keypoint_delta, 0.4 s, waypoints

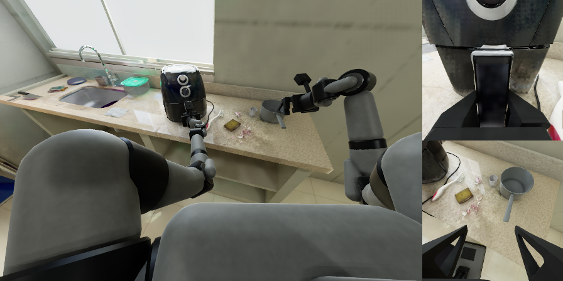R 342 315 501, -12 75 65, 98 0 18, 90. L -131 462 679, -28 15 95, 96 0 29, 29. Base. Camera 541, 1 71 70, 100 -1 0

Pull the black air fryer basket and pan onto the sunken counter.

R500500500504501500495500499 L501498494471500491527500508 B500500500
